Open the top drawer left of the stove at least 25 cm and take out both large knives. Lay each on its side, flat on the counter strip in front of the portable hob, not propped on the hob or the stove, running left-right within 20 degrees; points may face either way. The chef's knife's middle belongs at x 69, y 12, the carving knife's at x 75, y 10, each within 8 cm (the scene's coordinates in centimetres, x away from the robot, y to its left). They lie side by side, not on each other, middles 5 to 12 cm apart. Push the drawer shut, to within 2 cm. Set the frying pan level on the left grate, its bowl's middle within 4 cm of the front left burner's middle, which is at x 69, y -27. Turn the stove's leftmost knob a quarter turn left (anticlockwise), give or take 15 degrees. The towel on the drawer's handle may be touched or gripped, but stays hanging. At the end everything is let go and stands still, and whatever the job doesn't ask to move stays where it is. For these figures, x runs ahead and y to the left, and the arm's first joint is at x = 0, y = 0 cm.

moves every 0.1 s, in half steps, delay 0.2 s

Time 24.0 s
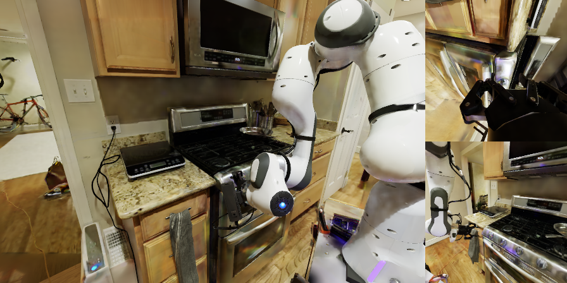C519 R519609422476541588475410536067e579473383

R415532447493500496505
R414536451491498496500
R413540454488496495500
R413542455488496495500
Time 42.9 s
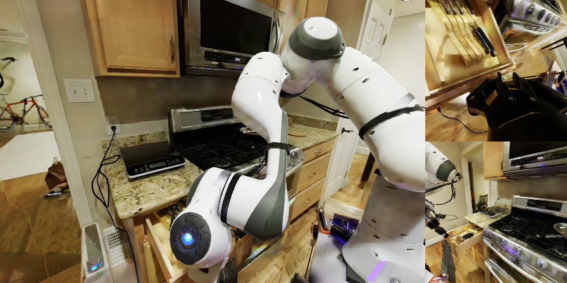C519 R511618359528573562590458509034e555487377

R468492511522596548500e497478466
R465490510523596547500e497478468
R461488509523596547500e498478469
R459486509525596547500e498478469
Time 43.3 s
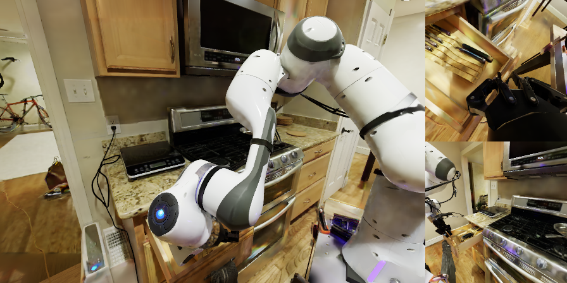C519 R508619362539575553590481461034e554486376

R458484512527596544500e500478469
R454482513526596543500e498478469
R451482511528594540500e498480469
R449480512527592538500e498480471
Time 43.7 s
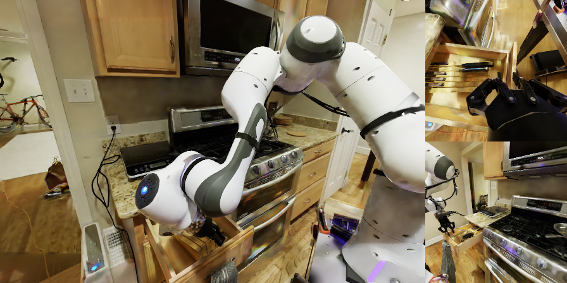C519 R502618365546579540558508419034e554486375

R449478512527590536500e498480471
R449478512526586534500e499480473
R448476514526584532500e499480473
R450474514523580531500e499482475
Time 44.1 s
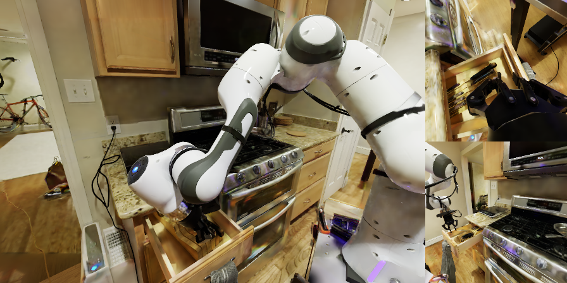C519 R496617367547583531519524405034e553485374

R449474512523578529500e499482475
R451474511520572526500e500482477
R456474512519568524500e499484475
R458474512518564522500e500484477
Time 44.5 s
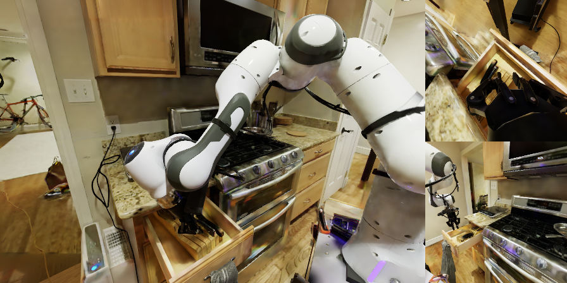C519 R488615370545586522477535409034e553485373

R461474511516558520500e500484477
R465476508513552517500e500484479
R469476507512546515500e500486479
R472478504510540512500e500486479
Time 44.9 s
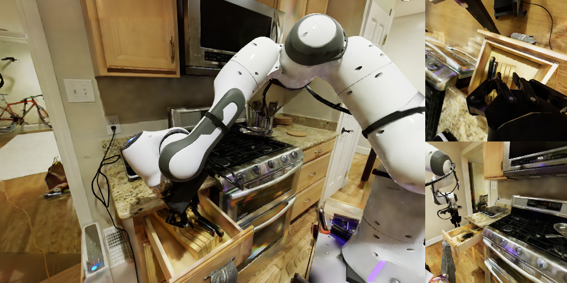C519 R482612373542590515445538426034e553484373

R478482502509534510500e500486479
R483484498507528509500e501486481
R489486497506520507500e501486481
R494488493504512505500e502486483
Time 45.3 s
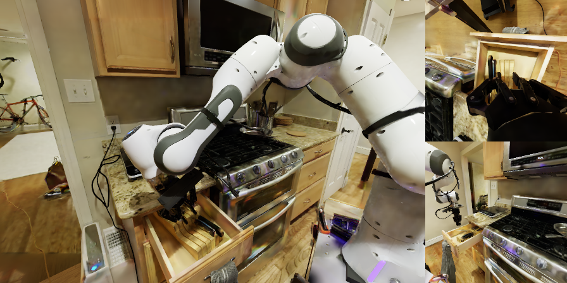C519 R478611375540591512432538437034e553484372

R496490493501508504500
R498490492
R500490492
R500490494
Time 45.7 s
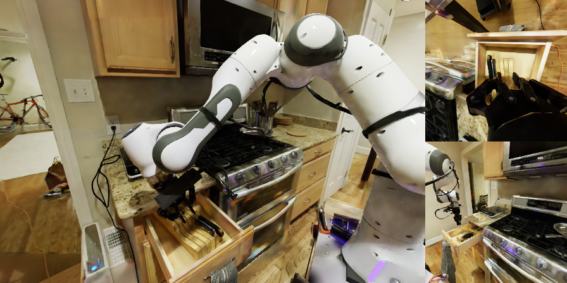C519 R477610375539591511428538441034e553484372

R501490496
R503492497
R505496496
R508500498
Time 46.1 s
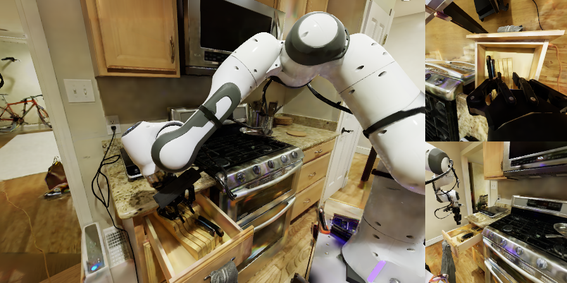C519 R476610375538592510427537442034e553484371

R508504498
R506504500
R502504499
hold
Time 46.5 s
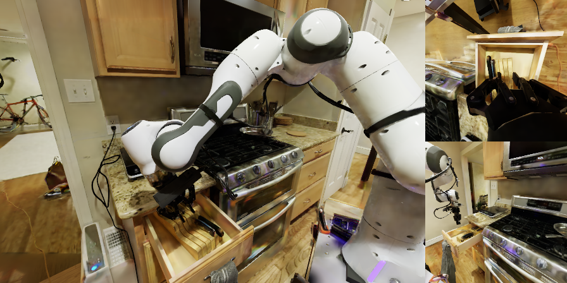C519 R477609374538592511427537443034e553482370

hold
hold
hold
hold
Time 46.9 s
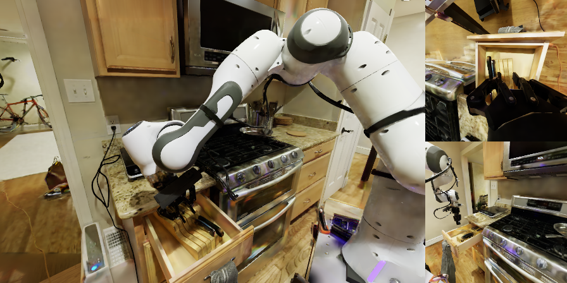C519 R477609374538592511427537443034e553482370

hold
hold
hold
hold
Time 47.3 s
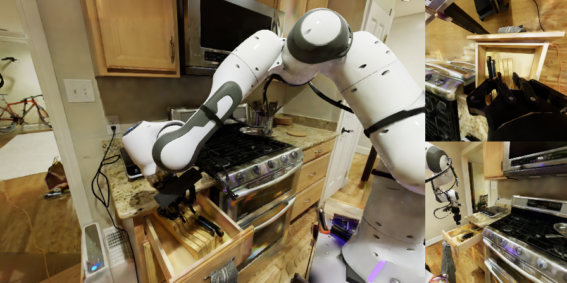C519 R477609374538592511427537443034e553482370

hold
hold
hold
hold
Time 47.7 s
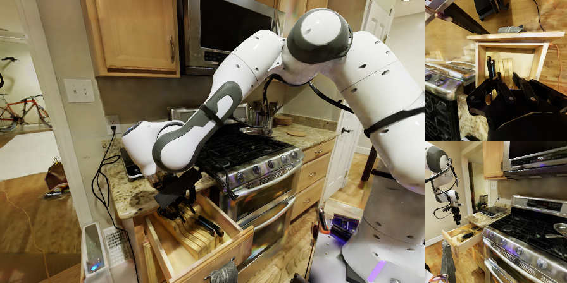C519 R477609374538592511427537443034e553482370

hold
hold
hold
hold
hold
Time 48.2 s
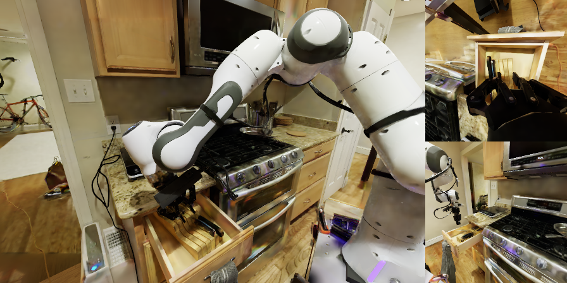C519 R477609374538592510427537443034e553482370

hold
hold
hold
hold
hold
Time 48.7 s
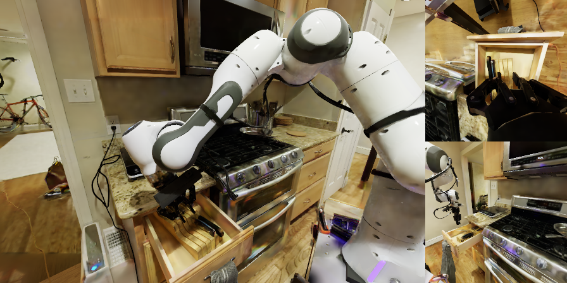C519 R477609374538592510427537443034e553482370

hold
hold
hold
hold
hold
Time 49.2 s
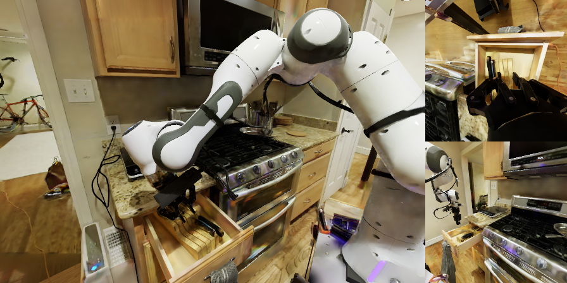C519 R477609374538592510427537443034e553482370

hold
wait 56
R508520521502492499500
R514542542503486497500
R516548543503484497500
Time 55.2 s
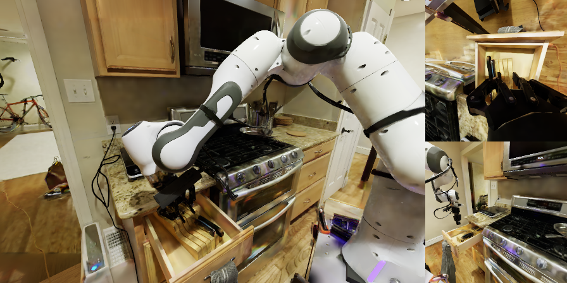C519 R477609375538592511427537442034e553483371

R521564552501480496500
R520572557499476496500
R516574560499476498500
R516578560498476501500
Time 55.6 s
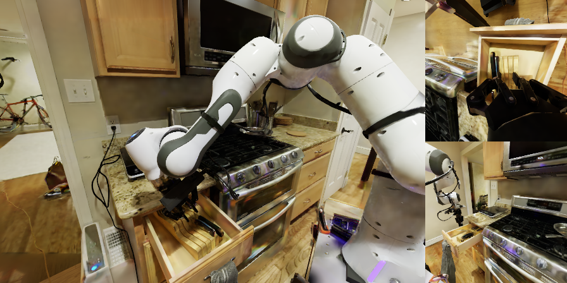C519 R480615381540590516432541439034e552485372

R517576553498476501500
R515570548498478501500
R516564535498482501500
R515556523496488501500
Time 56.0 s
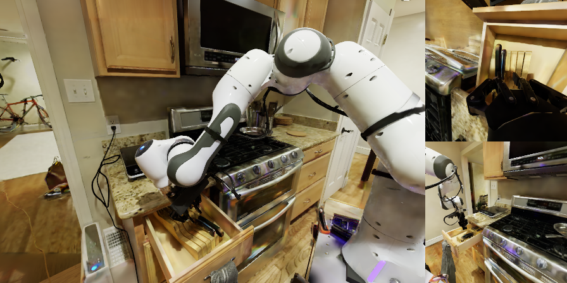C519 R483624390540589521439543434034e551490376

R512548513497490503500
R508536508497492503500
R506532507497492503500
R508528506497494503500
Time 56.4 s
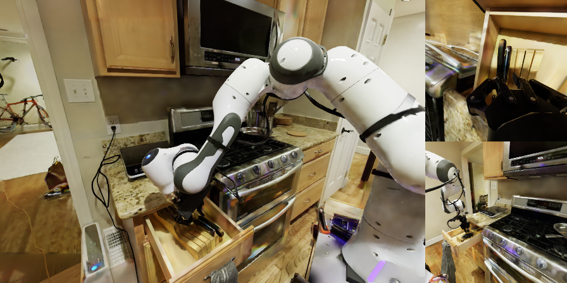C519 R485632394540589523442544431034e550493378

R508528506497494503500
R508528506497494503500
R510530506497494503500
R509528504497494503500
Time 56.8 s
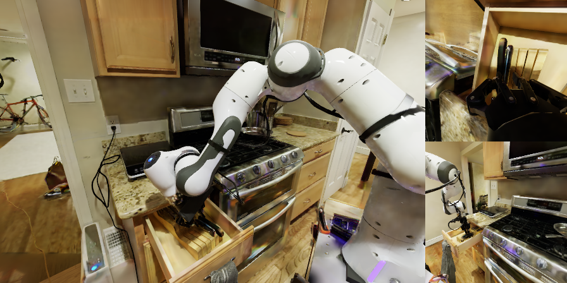C519 R486634395540589523442544431034e549495379

R507524502497494503500
R505518503497496503500
R502514501497496503500
R502512501497496505500
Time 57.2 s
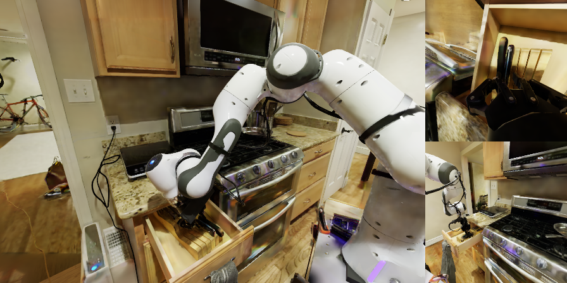C519 R487636395540589523443544431034e549496379

R502512501497496505466
R502512501497496503466
R504508501499496502469
R504504501498496501479
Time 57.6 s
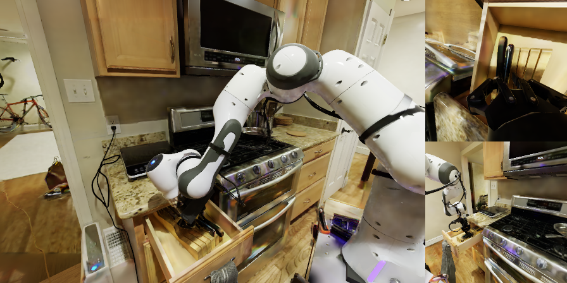C519 R486637395539589522442543430021e549496379

R504504501500496500479
R506504500500496500479
R506504500
R506504500
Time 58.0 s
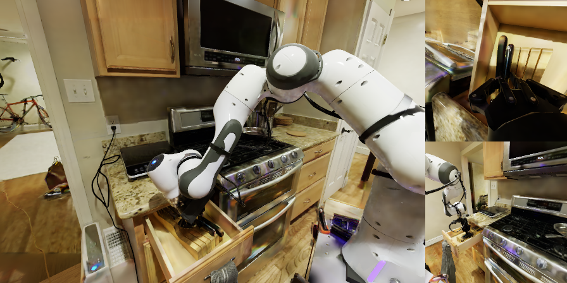C519 R486637396538590522443542430021e549496379

R506504500
R506504500
R506504500
R506504500
R506504500
R506504500
R506504500
R506504500
R506504500
R506504500
R506504500
R506504500
R506504500
R506504500
R506474500494498493490
R508446500488498487490
R510416497482498480490
R509390489479502475490
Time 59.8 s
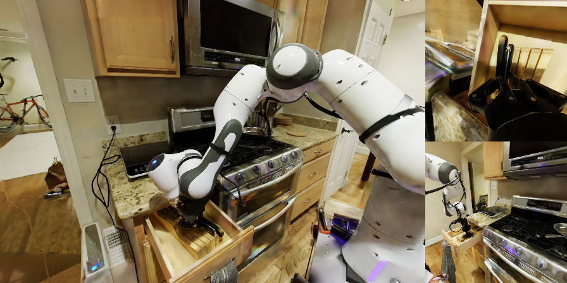C519 R487637396539590522444542428021e550495379

R523388471482502478490
R541396453485502481490
R546420450490502486490
R564436439493502489490
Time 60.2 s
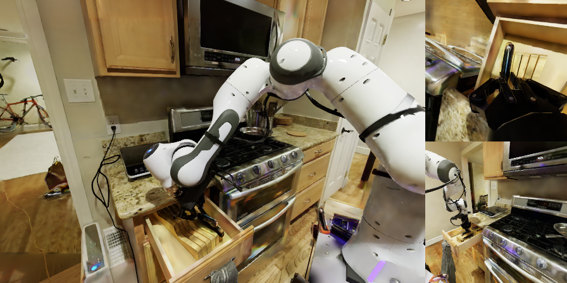C519 R488627395546588516448540425021e551493379

R575446432495502491490
R576450431496504493490
R580450428499504496490
R579450426
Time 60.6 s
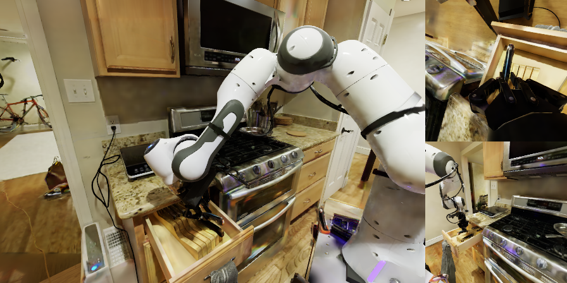C519 R496621387550586513451540423021e555486377

R575452432501506502490
R576450431502506501490
R578450431502506501490
R571452435502506501490
